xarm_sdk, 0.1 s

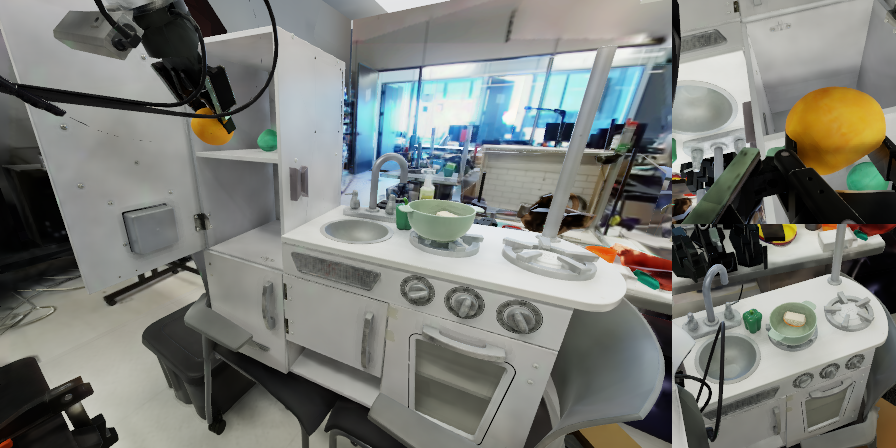R 624 183 219, 54 19 -82, -7 98 19, 56. Camera 349 -269 209, 77 55 -32, 59 -81 2
arm.set_servo_cartesian([623.7, 182.6, 219.5, 167.2, 32.9, 177.0])
arm.set_gripper_position(534)

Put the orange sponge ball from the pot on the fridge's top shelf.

arm.set_servo_cartesian([671.1, 239.5, 227.1, 170.2, 41.7, 187.1])
arm.set_gripper_position(145)
